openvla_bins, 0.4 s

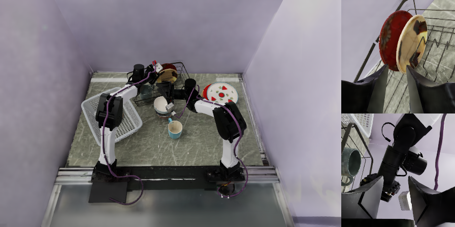R -67 -140 931, -100 -4 8, -5 -40 -91, 48. L -92 -256 1099, 60 -50 62, 65 76 -1, 35. Camera 969, 1 -51 -86

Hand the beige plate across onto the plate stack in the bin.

128 128 128 128 128 128 134 132 125 137 131 131 130 100
